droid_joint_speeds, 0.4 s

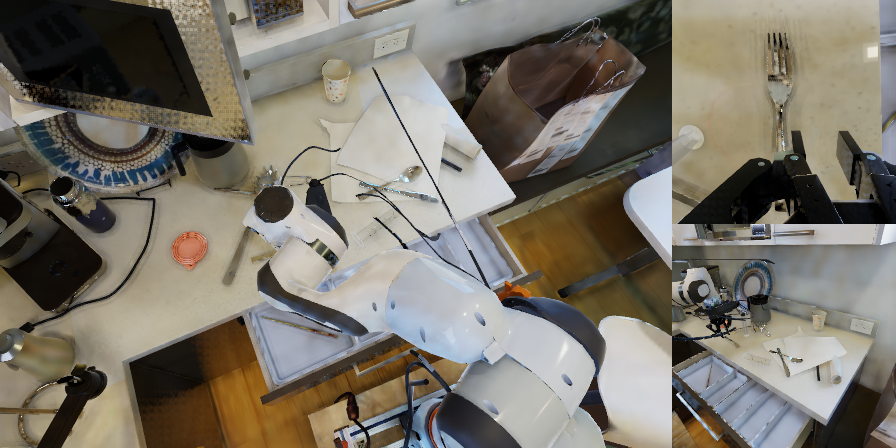R joints 44 -2 -20 -132 -10 135 -55, 494 196 83, 13 -7 -99, -99 8 -14, 30. Camera 108 236 1030, 40 -15 -90, -35 -94 0

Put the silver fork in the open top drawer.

[-0.03, 0.05, 0.02, 0.06, 0.04, -0.01, -0.06, 0.66]
